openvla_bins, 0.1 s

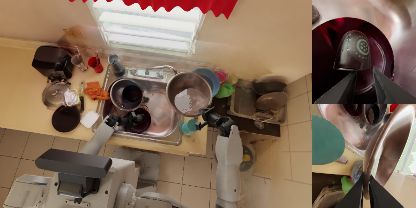R 263 38 963, -42 -36 83, -35 -78 -52, 9. L -162 150 1268, 65 18 74, 39 75 -53, 37. Camera 1304, 0 -28 -96

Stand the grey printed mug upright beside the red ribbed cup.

128 128 128 128 128 128 0 128 129 130 128 127 129 104
